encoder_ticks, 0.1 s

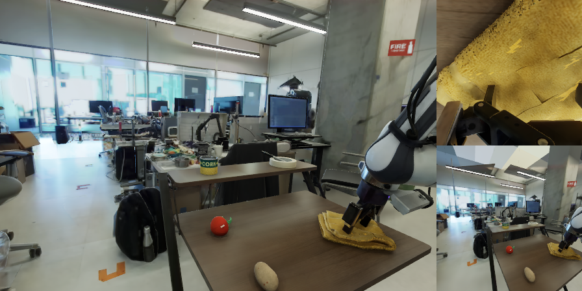R joints -14 51 4 -109 7 174 -24, 638 -114 10, 23 2 -97, -8 100 0, 89. Camera 263 526 361, 90 -40 -17, -40 -92 4
1886,2631,2091,806,2132,4028,1773,89

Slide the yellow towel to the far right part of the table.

1898,2643,2077,823,2127,4008,1777,89
